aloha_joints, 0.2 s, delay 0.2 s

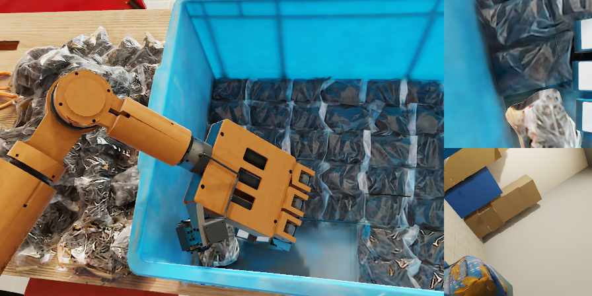R joints 99 -83 -140 -58 -113 128 151, 326 -426 123, 93 2 -37, 0 100 4, 114, tips -129 -30 147, -226 -162 112, -204 -195 108, -175 -220 96. L joints -152 -98 -65 24 -68 -82 -94, 492 80 97, -5 73 -68, 61 -51 -60, 67, tips -133 56 132, -162 132 128, -136 159 127, -108 182 116. Camera 389 -72 758, 32 22 -92, 17 -97 -17
[-2.661, -1.711, -1.139, 0.426, -1.183, -1.436, -1.636, 0.56, -0.133, 0.056, 0.132, -0.162, 0.132, 0.128, -0.136, 0.159, 0.127, -0.108, 0.182, 0.116, 1.727, -1.443, -2.437, -1.005, -1.972, 2.233, 2.634, 1.00, -0.129, -0.030, 0.147, -0.226, -0.162, 0.112, -0.204, -0.195, 0.108, -0.175, -0.220, 0.096]

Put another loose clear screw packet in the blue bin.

[-2.656, -1.705, -1.133, 0.443, -1.186, -1.437, -1.644, 0.53, -0.133, 0.056, 0.132, -0.160, 0.131, 0.128, -0.134, 0.157, 0.127, -0.107, 0.180, 0.116, 1.727, -1.448, -2.439, -0.998, -1.971, 2.237, 2.635, 1.00, -0.129, -0.030, 0.147, -0.225, -0.162, 0.112, -0.203, -0.194, 0.109, -0.175, -0.220, 0.096]
